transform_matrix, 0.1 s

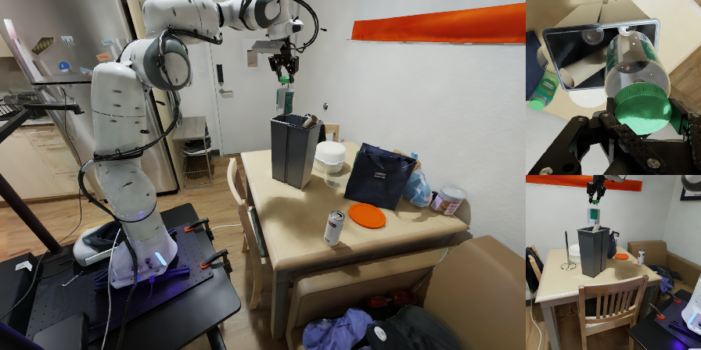R 691 157 533, 31 9 -95, -24 97 1, 60. Camera 68 -614 693, 45 70 -56, 84 -55 0
matrix: -0.920 -0.239 0.310 0.691 -0.223 0.971 0.087 0.157 -0.322 0.011 -0.947 0.533; gripper: 0.060

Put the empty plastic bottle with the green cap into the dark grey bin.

matrix: -0.923 -0.237 0.302 0.702 -0.226 0.971 0.072 0.160 -0.310 -0.002 -0.951 0.536; gripper: 0.021
